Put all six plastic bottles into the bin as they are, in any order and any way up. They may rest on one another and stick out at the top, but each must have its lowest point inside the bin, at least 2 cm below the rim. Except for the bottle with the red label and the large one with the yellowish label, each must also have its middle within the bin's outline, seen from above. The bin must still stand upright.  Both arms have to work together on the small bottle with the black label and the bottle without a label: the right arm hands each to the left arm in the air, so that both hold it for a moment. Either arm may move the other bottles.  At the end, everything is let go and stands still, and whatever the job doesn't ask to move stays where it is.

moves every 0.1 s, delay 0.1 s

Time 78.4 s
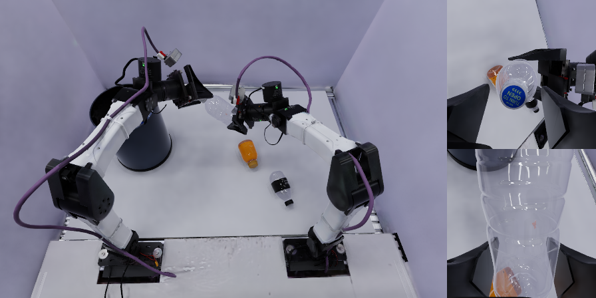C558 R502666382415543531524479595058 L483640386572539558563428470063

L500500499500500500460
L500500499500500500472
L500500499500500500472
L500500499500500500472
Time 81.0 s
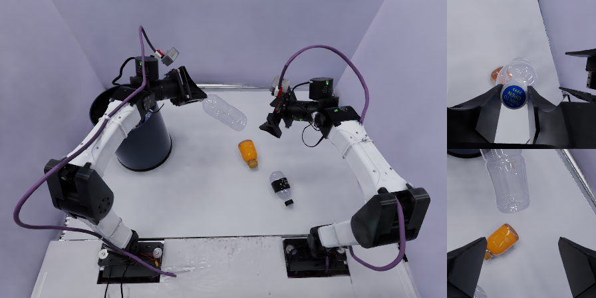C558 R534648372425545549545481587087 L479638388569539561565431470028

R585517461474549497500 L431422491524497513490
R582523459473554499500 L431425478523498516490
R581525457474557500500 L432431471522499518490
R574523456477555501500 L434440463519498521490
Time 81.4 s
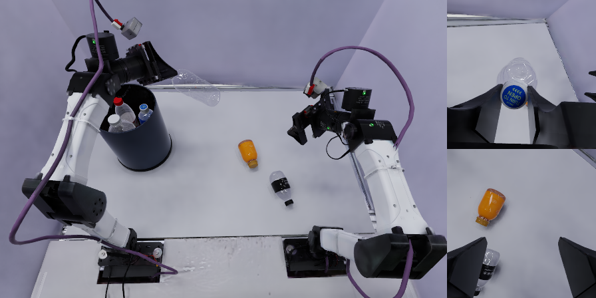C558 R556646364449554566575490566087 L460618390561531573574444462028

R567521455480553502500 L435447457517497522490
R552519461484543502500 L436456447514496525490
R540519467487535502500 L437462440512495527490
R524517477490523502500 L441483438504494527490
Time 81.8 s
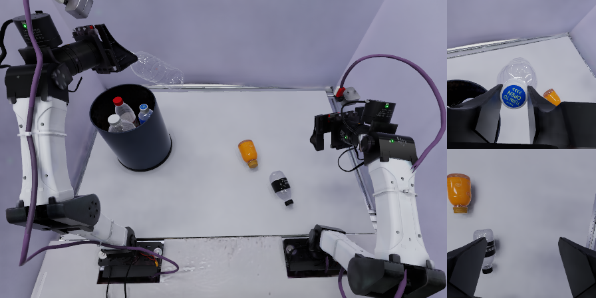C558 R576648354484565574597497523087 L437598382549524584586468459028

R514516485492514502500 L446503439496494525490
R508513490494508501500 L461521450489496519490
R506512493495506501500 L472531461485498513490
R504511494496505501500 L488528475487501507490
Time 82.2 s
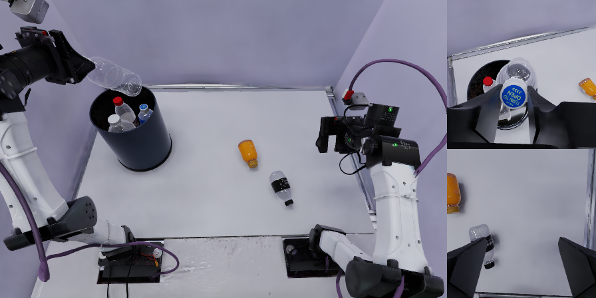C558 R581650350495569573600499508087 L417590366532528591595493469028

R504510495496504501500 L496520485490503503490
R503509495497503501500 L500511491494503501490
R502505496 L501506494497503501490
R501502498 L500505498497502500490
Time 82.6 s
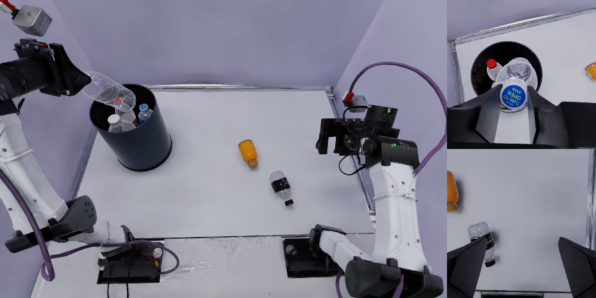C558 R581652349497571571600500505087 L414595360529538588595496470028

L500505499497502500490
L500504499498502499490
L500504500
L501503500
